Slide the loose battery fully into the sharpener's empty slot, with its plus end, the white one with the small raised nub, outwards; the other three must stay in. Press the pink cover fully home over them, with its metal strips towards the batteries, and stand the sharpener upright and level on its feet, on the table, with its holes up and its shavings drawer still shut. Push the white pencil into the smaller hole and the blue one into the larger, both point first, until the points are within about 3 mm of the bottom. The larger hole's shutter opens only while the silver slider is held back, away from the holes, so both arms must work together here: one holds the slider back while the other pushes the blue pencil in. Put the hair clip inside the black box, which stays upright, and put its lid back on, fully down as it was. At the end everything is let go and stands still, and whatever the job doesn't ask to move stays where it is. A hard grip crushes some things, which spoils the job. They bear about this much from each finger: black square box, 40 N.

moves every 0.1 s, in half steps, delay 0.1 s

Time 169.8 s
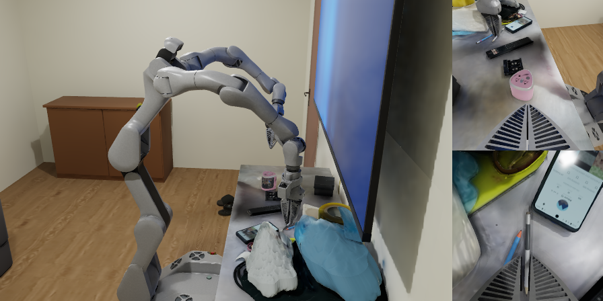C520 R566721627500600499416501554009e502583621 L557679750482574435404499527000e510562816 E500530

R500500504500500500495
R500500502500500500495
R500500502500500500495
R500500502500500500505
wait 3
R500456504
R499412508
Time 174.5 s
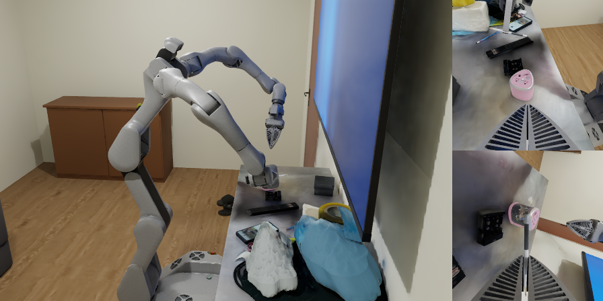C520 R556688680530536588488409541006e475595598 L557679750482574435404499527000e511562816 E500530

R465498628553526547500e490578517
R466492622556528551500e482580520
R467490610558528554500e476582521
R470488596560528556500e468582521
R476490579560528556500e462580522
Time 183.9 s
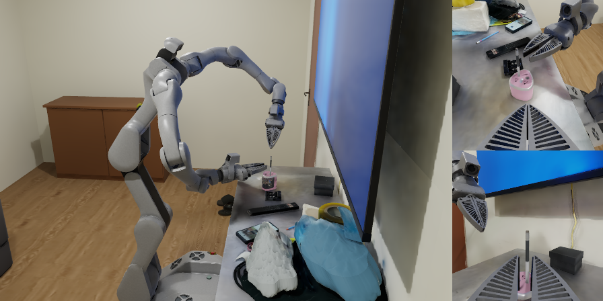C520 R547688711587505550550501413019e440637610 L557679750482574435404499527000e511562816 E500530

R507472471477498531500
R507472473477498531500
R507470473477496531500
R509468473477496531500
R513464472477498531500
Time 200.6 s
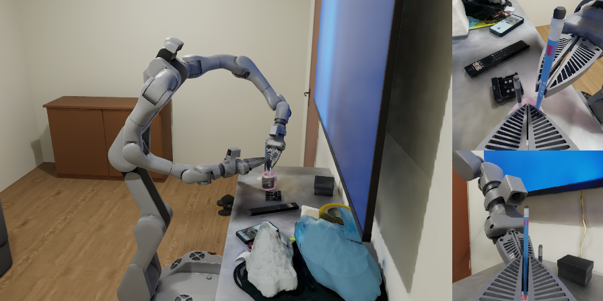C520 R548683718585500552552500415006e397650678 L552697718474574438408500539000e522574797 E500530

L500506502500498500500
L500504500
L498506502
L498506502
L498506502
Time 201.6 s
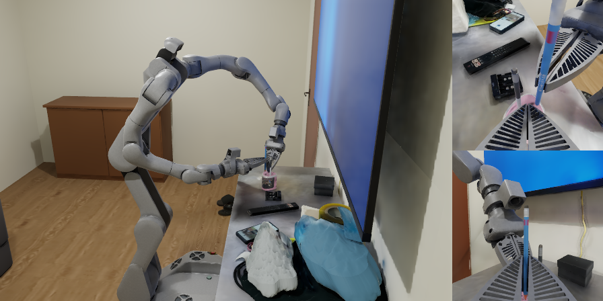C520 R548683718585500552552500415006e397650678 L552700718474574438408499538000e522575796 E500530

L502506500
L502506498
L500504498
hold
hold
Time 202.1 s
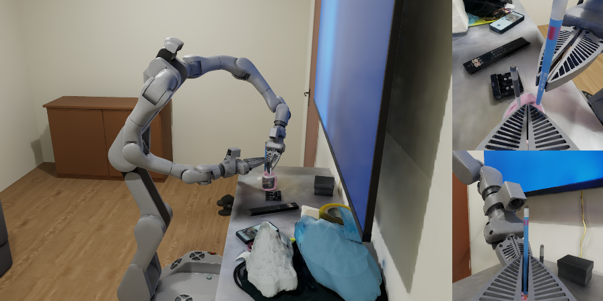C520 R548683718585500552552500415006e397650678 L552700718474574438408500539000e523576796 E500530

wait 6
L500504500
R502502502 L500504502
R502504502 L502504504
R504504502 L503504506
R504502500 L503504508
R506502499500502500500 L503504508
R506502499 L505504508
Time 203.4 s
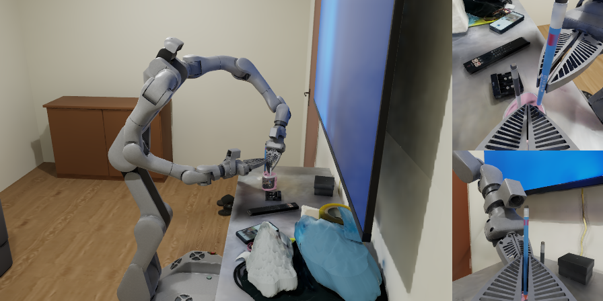C520 R548684719585500552552500415006e398650678 L552700719474574438408500539000e523576796 E500530

R506502501 L505504508
R504502502 L505504508
R506500501 L503504508
R506500501 L503504508
R504500502 L503504506
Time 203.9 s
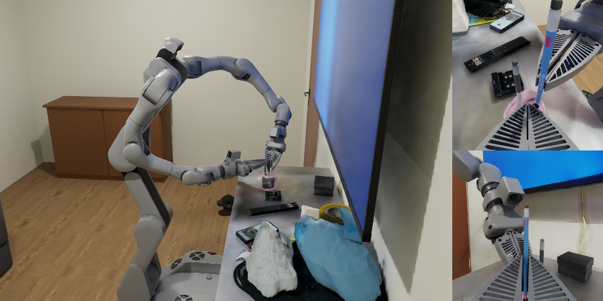C520 R548685718586501552552500414006e398650679 L553700720474574438408500539000e523577796 E500530

R504498502 L502504504
R504496502 L502504504
R504496502 L500504504
R504498502 L500504504
L500504502
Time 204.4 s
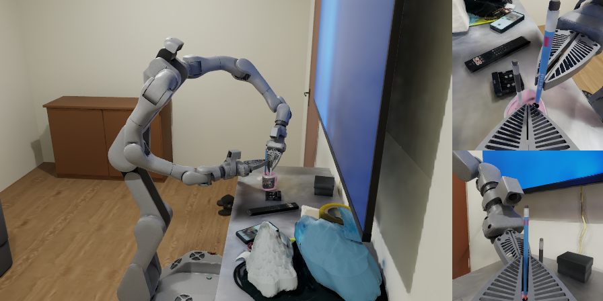C520 R548685718586500551551500414006e398650679 L553700720474574438408500539000e523577796 E500530

L500504502
L500504504
L502504504
L500504504
R500502500498498500500 L500504502
R502502500 L500504502
R502504500500496502500 L500504504
R502506500 L500504504
R502506496 L500504502
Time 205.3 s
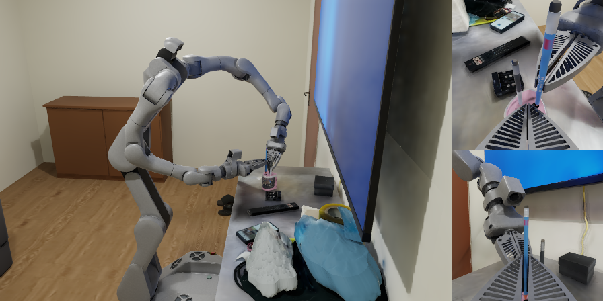C520 R549685719585501553553500415006e399651678 L553700720474574438408500539000e523577796 E500530

R502508496 L500504504
R502508496 L500504504
R501506494 L500504504
R501504494 L500504504
R501504494 L500504504
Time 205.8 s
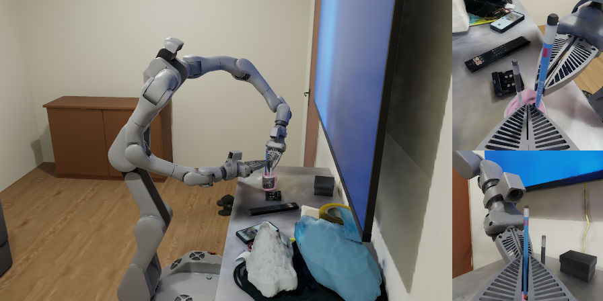C520 R549687720585501553553500415006e400651678 L553700720474574438408500539000e523577796 E500530

R501506494 L500504502
R501506494 L500504502
R501506494 L500504504
R501506494 L500504504
R501508494 L500504502
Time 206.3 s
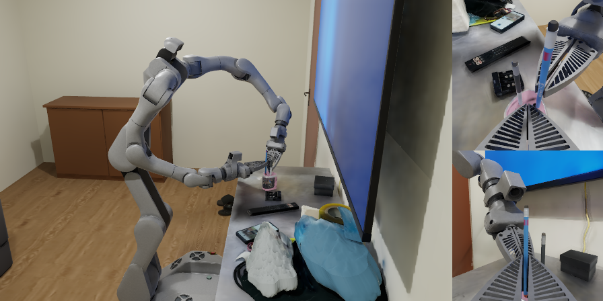C520 R549688720585501553553500415006e401651678 L553700720474574438408500539000e523577796 E500530

R501508494 L500504502
R501508494 L500504504
R501508494 L500504504
R501508494 L500504504
R501506494 L500504502
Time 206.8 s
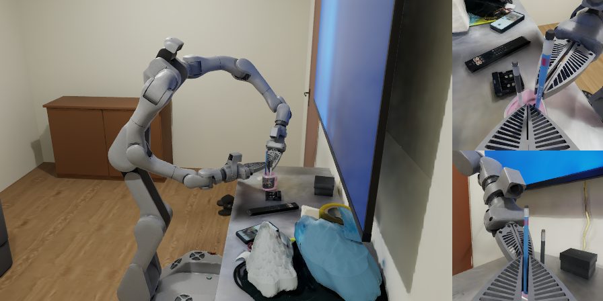C520 R549690720585501553553500415006e401652678 L553700720474574438408500539000e523577796 E500530

R501506494 L500504502
R501506494 L500504504
R501508494 L500504504
R501508494 L500504502
R501506494 L500504502
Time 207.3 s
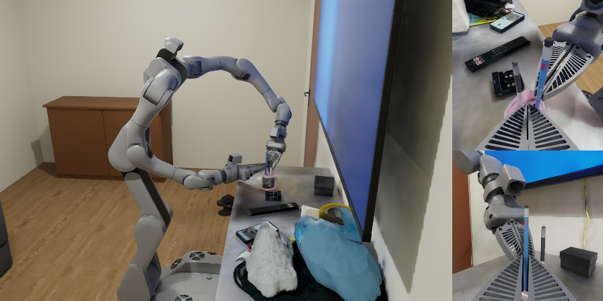C520 R549691720585501553553500415006e402652678 L553700720474574438408500539000e523577796 E500530

R501506494 L500504504
R501506494 L500504504
R501506494 L500504502
R501506494 L500504502
R501508494 L500504504
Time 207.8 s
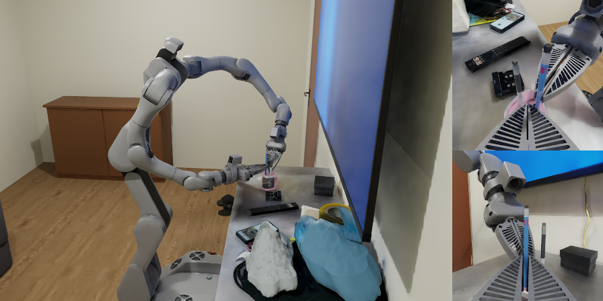C520 R549692720585501553553500415006e403652678 L553700720474574438408500539000e523577796 E500530

R501508494 L500504504
R501506494 L500504504
R501506494 L500504502
R501506494 L500504502
R501506492 L500504504
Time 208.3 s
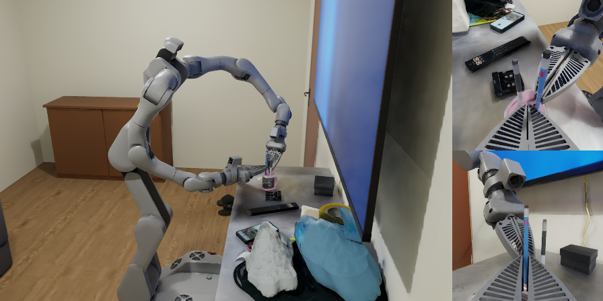C520 R549694720585501553553500415006e403653677 L553700720474574438408500539000e523577796 E500530

R501506492 L500504504
R501506494 L500504502
R501506494 L500504502
R503506494 L500504504
R503508494 L500504504
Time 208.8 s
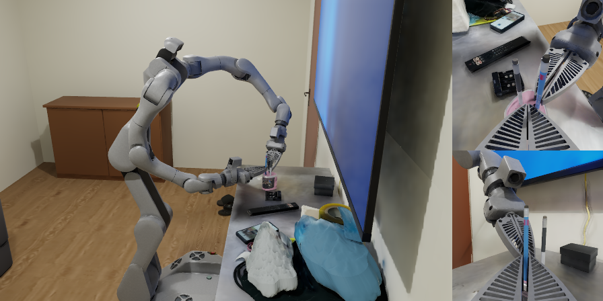C520 R549695720585501553553500415006e404653677 L553700720474574438408500539000e523577796 E500530

R501508494 L500504502
R501510494 L500504502
R501512494 L500504504
R501514494 L500504504
R501514492 L500504504
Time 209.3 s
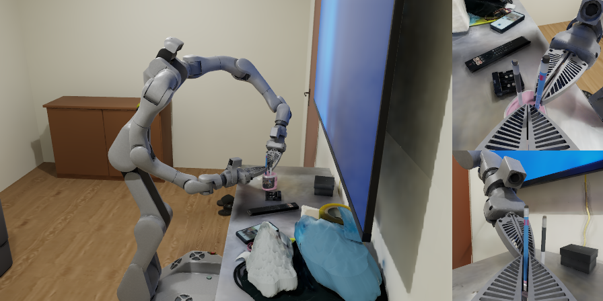C520 R549695720584500553553500416006e405653677 L553700720474574438408500539000e523577796 E500530

R499514492 L500504502
R500500500500500500500 L500504502
L500504504
L500502504
L500502502
R500502498500500500517
R500502498500500500517
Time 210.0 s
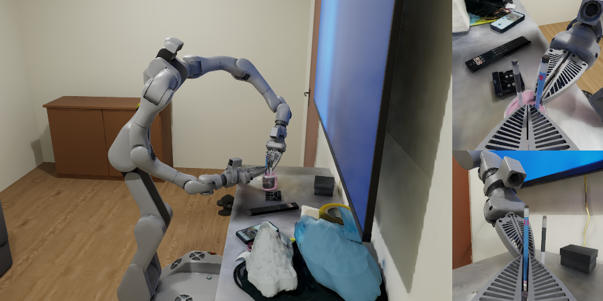C520 R549695720585499553553500415008e406654677 L554700720474574438408500539000e523577796 E500530

R500502498500500500512 L500504502
L500504502
L500502502
L498502502
L498504502
L500504502
L500502504
L500502504
L500504504
L500504504
L500502502
L498502502
L498504502
L500504502
L500502504
L500502504
R478470486 L506472517
R455440471 L512440533
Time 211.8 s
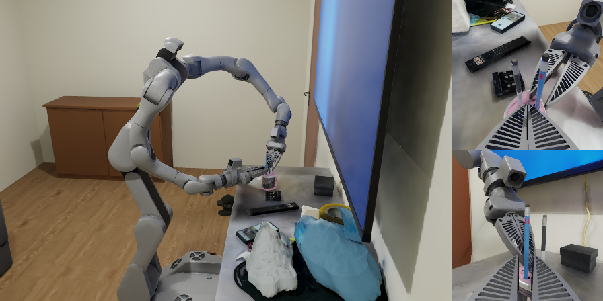C520 R549694719584499554554499416021e404653677 L553700721474574438408500539000e522576797 E500530

R436432465 L523420544
R432436467 L529418549
R443448472494500515520 L527428547498498498530
R451458477487500526520 L524436540498498498530
R453460479483500530531 L522440538498500498540
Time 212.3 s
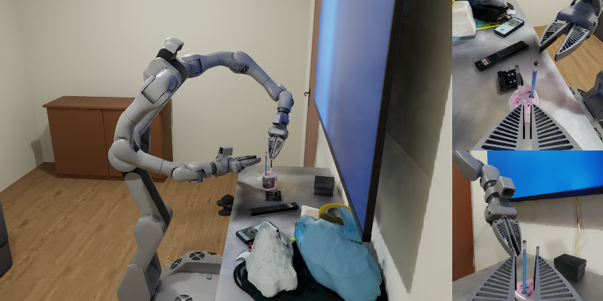C520 R537677711585504553553499415034e386644674 L557685732474575439408499538018e519568804 E500530

R453462479481500530521 L524442538498500498534
R470480487488500519512 L518462522498500498523
R485496496497500508500 L511480505498500498509
R494508501 L503490494
R498506500 L503490494
